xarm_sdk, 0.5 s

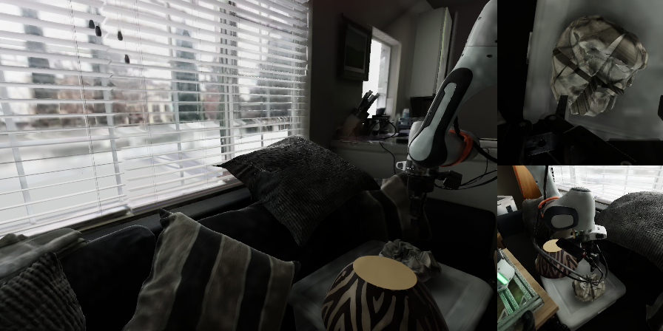R 324 -254 354, -1 -2 -100, 0 100 -2, 88. Camera 212 701 732, 67 -71 -21, -73 -68 -3
arm.set_servo_cartesian([324.2, -254.0, 354.5, -179.1, -0.4, -179.8])
arm.set_gripper_position(850)

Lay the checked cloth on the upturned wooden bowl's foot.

arm.set_servo_cartesian([325.1, -265.7, 355.0, -180.1, -0.1, -179.2])
arm.set_gripper_position(848)
